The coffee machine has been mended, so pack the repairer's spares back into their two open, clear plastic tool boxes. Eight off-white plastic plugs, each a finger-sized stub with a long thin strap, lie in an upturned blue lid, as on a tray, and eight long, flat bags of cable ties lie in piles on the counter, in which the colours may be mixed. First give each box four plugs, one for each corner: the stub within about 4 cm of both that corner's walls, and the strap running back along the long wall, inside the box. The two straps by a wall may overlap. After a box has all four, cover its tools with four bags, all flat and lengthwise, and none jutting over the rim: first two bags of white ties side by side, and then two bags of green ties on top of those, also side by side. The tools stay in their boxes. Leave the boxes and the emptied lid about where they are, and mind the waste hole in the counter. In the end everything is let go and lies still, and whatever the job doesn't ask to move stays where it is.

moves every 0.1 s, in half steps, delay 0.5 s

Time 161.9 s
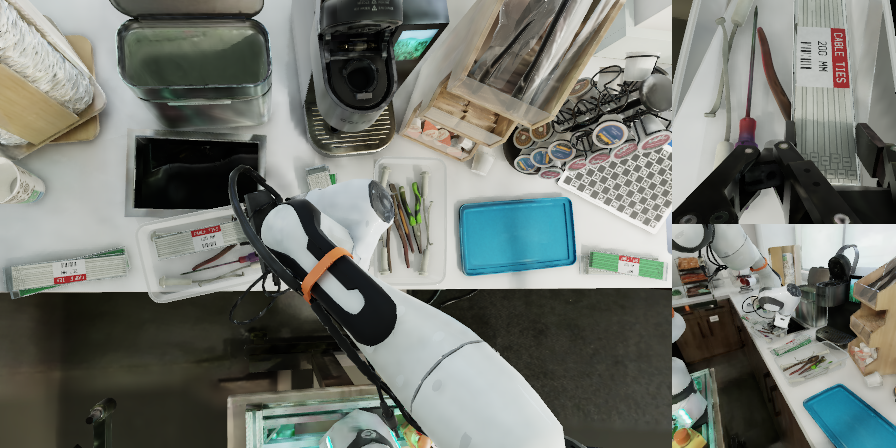C580 R483713259436576489476494597048e560587183

hold
hold
hold
R500500500498502501514
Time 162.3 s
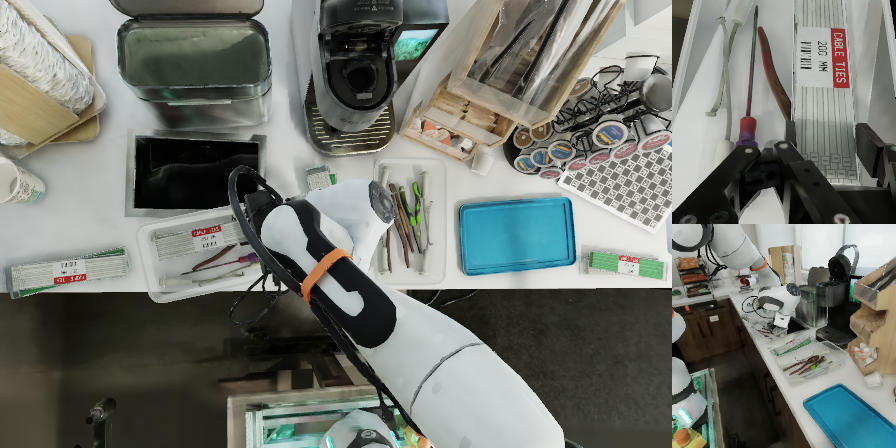C580 R483712259437577489476493597048e560587183

hold
hold
R500500500498502501496
R500500500498500501490
R500500500498500501493
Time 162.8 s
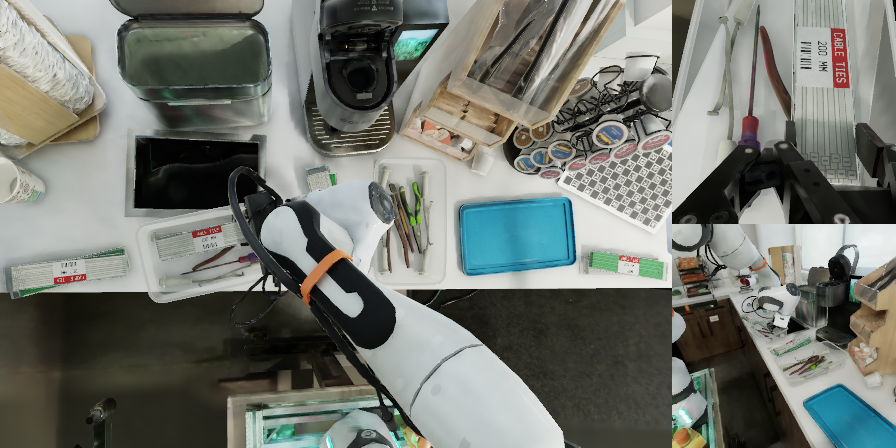C580 R484713258437577489476494597048e559586183

hold
hold
hold
hold
